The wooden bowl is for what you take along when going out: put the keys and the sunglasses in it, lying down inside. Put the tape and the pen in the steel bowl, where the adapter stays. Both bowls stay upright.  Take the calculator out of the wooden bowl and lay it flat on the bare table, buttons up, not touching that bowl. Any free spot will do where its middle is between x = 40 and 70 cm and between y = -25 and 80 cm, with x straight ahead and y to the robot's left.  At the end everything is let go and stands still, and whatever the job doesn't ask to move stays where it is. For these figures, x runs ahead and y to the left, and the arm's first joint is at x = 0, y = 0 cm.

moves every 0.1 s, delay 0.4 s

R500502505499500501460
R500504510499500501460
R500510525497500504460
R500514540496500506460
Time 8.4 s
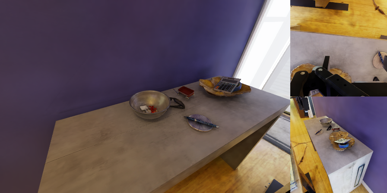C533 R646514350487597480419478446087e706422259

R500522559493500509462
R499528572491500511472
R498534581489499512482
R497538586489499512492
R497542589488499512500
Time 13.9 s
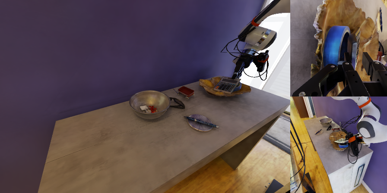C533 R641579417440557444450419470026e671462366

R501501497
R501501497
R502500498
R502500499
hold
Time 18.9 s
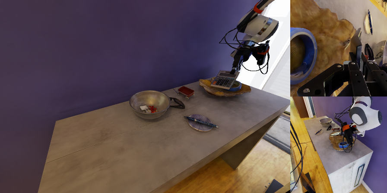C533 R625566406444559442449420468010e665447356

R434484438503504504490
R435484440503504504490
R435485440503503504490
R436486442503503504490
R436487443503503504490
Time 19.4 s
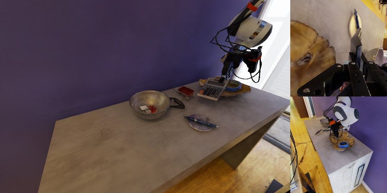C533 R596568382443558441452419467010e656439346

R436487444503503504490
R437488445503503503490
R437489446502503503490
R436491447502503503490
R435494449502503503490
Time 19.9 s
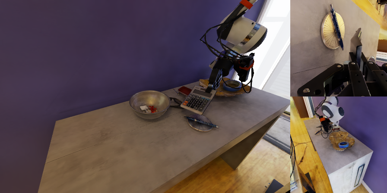C533 R569569359442557441454418466010e647436338

R433497451502503503490
R430500452502502504490
R432505456501502504490
R435509460501502504490
R447517472501503503490
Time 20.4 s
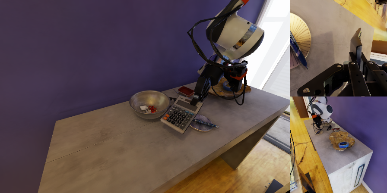C533 R543569335441556442456417464010e638437331

R457523481501503503490
R472525494501503503490
R483524504501503503490
R490519509502503503490
R493513511502503503490
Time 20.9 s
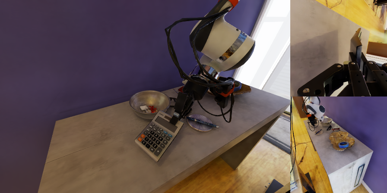C533 R521573316441555441459417463010e627445327

R494504510503502504490
R495497509503502504490
R496493509503502504490
R497491508503502503490
R498491508503502503490
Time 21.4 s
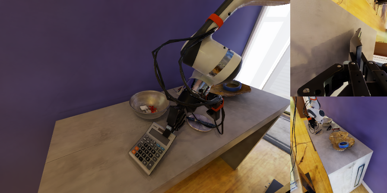C533 R517584313441555441457417465010e621454328

R498492507503502503490
R499492506502501503490
R501493504
R502493502
R503494500
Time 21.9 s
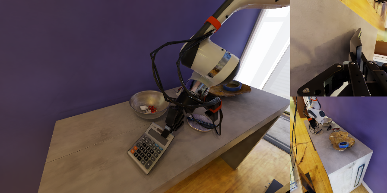C533 R515585314440555442458416465010e621455328

R504496498
R504498496
R504500496
R503500497
R502500498
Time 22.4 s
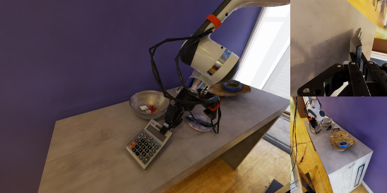C533 R514583316437554444460416463010e621454328

hold
hold
hold
hold
hold
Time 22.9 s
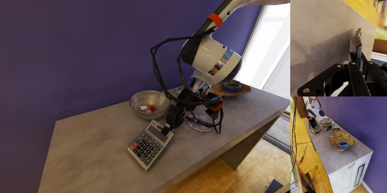C533 R516583315438555444459416463010e621454327

hold
R499504500501500499521
R499509501502500498521
R499514501502500497520
R499518502503500496511
R499522502504500496500
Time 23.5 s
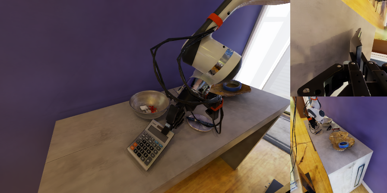C533 R516583315438554443460416463010e621454327

R499526503504501495500
R502525506504501495500
R503523509503501496500
R504519511503501497500
R504517512503501497500
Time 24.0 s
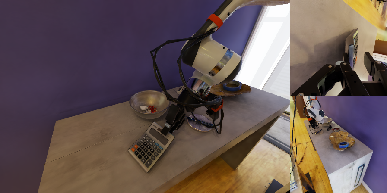C533 R516584315439556444459417462031e621454327

R504515511503500497500
R505513510502500498500
R507513509502500498500
R506512507
R505511505
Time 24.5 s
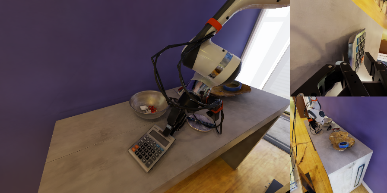C533 R518587317440558445457419461031e620455327

R503510504
R503510503
R502509503
R502509502
R501508502
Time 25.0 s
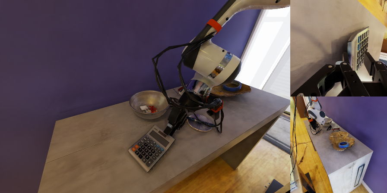C533 R520588319440559446456419461031e620455327

R499506501
R497503500
R496501500
R496500501
R497500501
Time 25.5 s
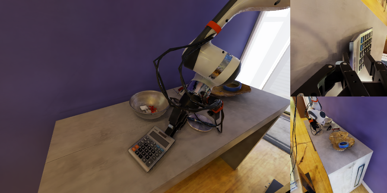C533 R521590319441560446455420460031e620455328

hold
hold
hold
hold
hold
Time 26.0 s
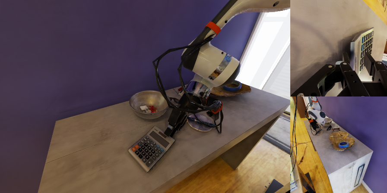C533 R520590319441560446455420460031e620456328

hold
R501494501
R502488502
R504475504502497499536
R506462505504495498536
R504450510510490495533
R503444514516485492523
R502450520520482491514
R498458522521482490505
